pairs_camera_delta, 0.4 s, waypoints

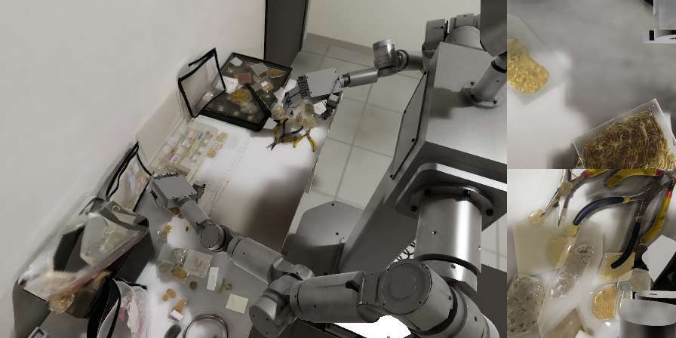R 197 -208 1178, -5 56 83, 92 35 -18, 89, tips -59 -44 148, -87 -146 147, -62 -165 144, -6 -90 63. L -264 117 1072, -9 72 68, -87 -39 29, 57, tips -57 78 132, -67 141 126, -47 171 130, -11 105 33. Camera 954, 0 -59 -81

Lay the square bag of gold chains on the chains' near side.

R: position x=+2 y=+3 z=+2 rotation rx=+0.2 ry=+0.1 rz=+0.2 grip=+2 thumb thumb_x=+0 thumb_y=-1 thumb_z=+0 index index_x=+0 index_y=+0 index_z=+0 middle middle_x=+0 middle_y=+1 middle_z=+0 ring ring_x=+0 ring_y=+0 ring_z=+1 | L: position x=+1 y=+2 z=+3 rotation rx=-0.3 ry=+0.4 rz=-0.5 grip=+1 index index_x=+0 index_y=-1 index_z=+0 middle middle_x=+1 middle_y=-2 middle_z=+0 ring ring_x=+0 ring_y=+0 ring_z=+0
